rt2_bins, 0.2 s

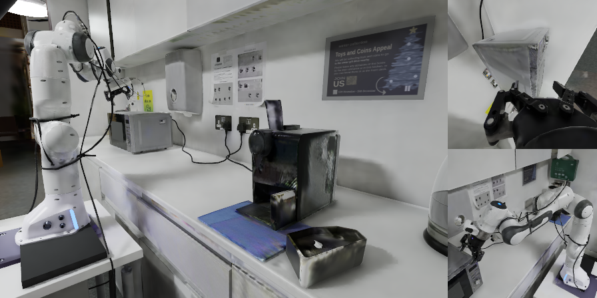R 411 574 327, 41 41 -82, -91 12 -40, 87. Camera -94 -1029 327, 63 76 -19, 77 -64 0

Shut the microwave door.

0 128 128 128 128 128 128 2
